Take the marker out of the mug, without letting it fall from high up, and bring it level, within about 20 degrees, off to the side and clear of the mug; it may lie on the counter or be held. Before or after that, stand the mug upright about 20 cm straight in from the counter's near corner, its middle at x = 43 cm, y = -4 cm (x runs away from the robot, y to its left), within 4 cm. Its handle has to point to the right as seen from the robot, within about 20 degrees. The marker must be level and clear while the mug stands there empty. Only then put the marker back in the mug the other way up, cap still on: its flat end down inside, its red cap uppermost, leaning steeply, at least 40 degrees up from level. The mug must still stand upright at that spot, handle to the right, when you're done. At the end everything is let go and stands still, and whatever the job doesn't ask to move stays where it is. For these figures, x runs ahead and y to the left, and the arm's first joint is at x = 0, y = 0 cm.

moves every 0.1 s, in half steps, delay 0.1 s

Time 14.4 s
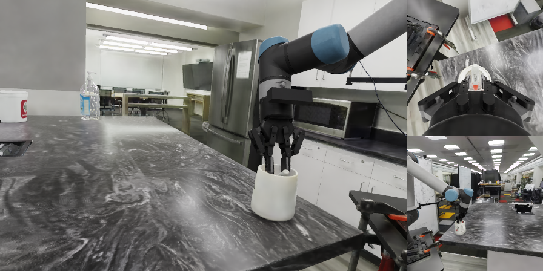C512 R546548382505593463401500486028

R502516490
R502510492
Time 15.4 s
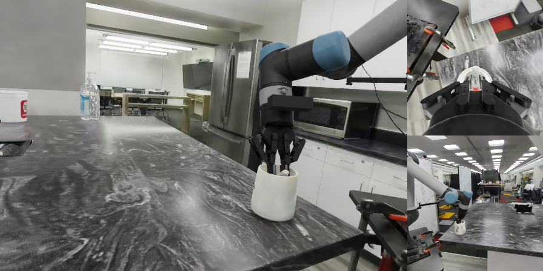C512 R546551380505593463401500486019

R500498500500500500481
R500480498500500500481
R500462494
R501424488
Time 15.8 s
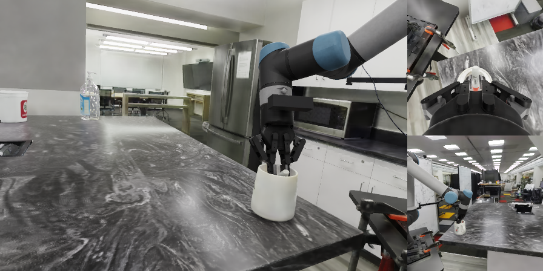C512 R547550380505593463401500486019

R501392482
R501364476
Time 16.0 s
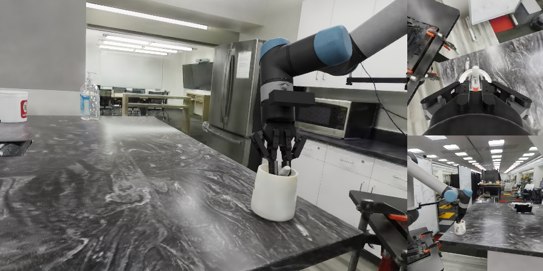C512 R547547379506593463401500486019

R503344472
R483344469510500502490
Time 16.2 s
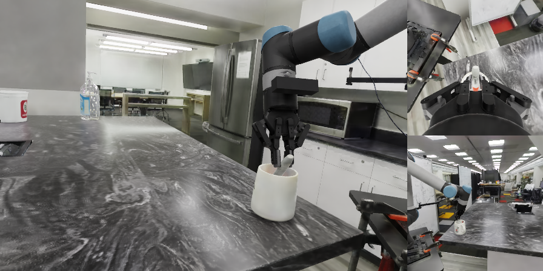C512 R547539378506593463401500486019

R463350468520500503490
R421404470540500506490
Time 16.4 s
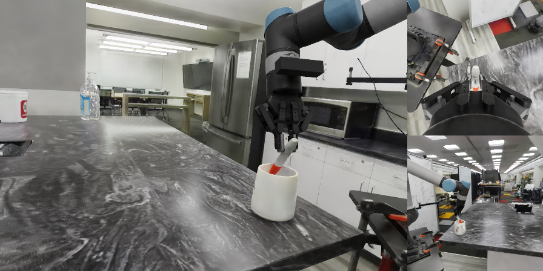C512 R546530376506593463401500486019

R383454475556500509490
R357506477570500511490
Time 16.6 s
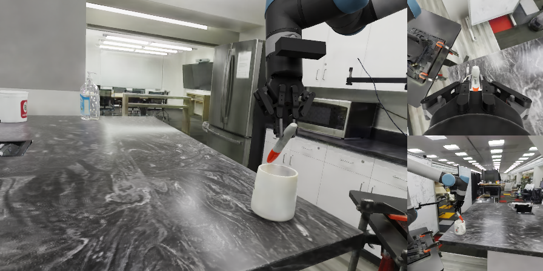C512 R543523374505595469401501486019

R339540480577500514490
R347574485579500514490
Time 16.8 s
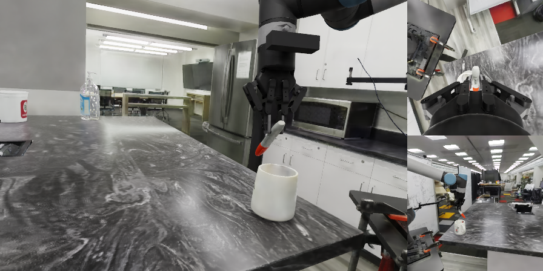C512 R535523372504598483401501486019

R358598487579502514490
R386622491573502513490
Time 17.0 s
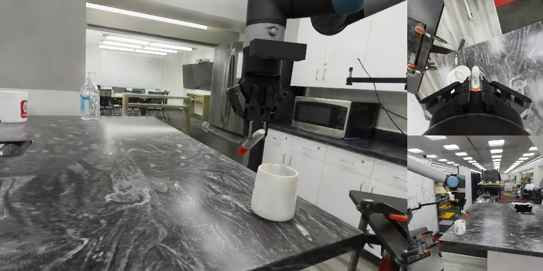C512 R526527372501600499401501486019

R412640492568502511490
R434650495562500511490
